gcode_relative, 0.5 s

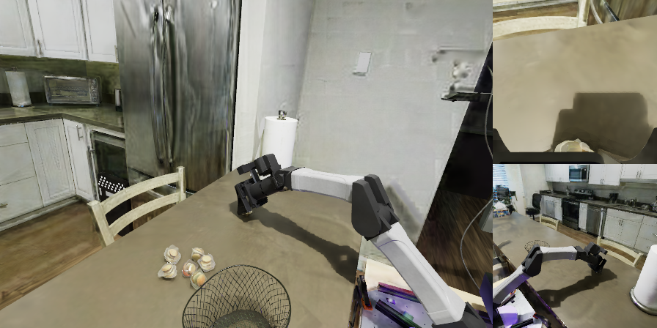R 618 -195 17, 76 -17 -63, -22 -98 0, 53. Camera 254 533 499, 43 -83 -35, -88 -48 7

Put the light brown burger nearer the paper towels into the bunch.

G91 G1 X-0.1 Y-0.2 Z-0.6 A0.2 B-0.2 C-0.2 S39.8
